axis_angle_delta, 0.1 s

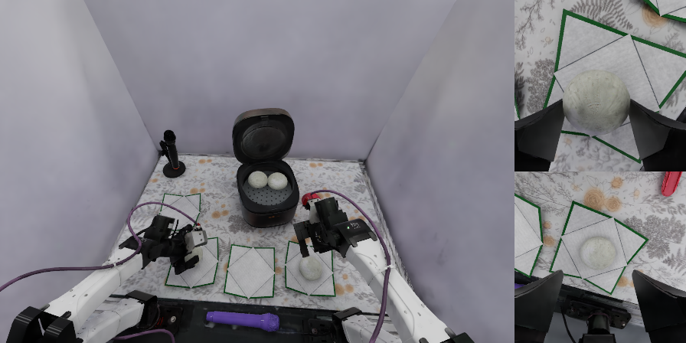R 225 -222 150, 39 15 -91, 35 -94 0, 91. L 198 218 53, 30 -50 -81, -90 -43 -7, 81. Camera -72 -45 850, 66 4 -75, 7 -100 1

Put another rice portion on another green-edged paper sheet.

right position: 0.0 0.0 0.0; rotation: -0.33 0.94 -0.11 0.1; gripper: 9.2
left position: -1.0 -0.5 -1.2; rotation: -0.16 0.87 -0.46 4.1; gripper: 7.9
